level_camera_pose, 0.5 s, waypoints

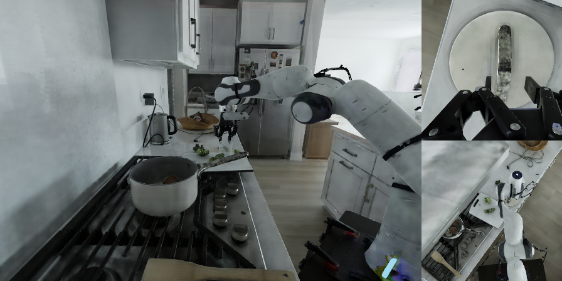R 85 343 1089, -3 100 2, -92 -2 -39, 50. Camera 421, 1 30 95, 100 -2 0
R521586522497600502408498461050

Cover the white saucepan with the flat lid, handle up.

R521597522501600499408500461050
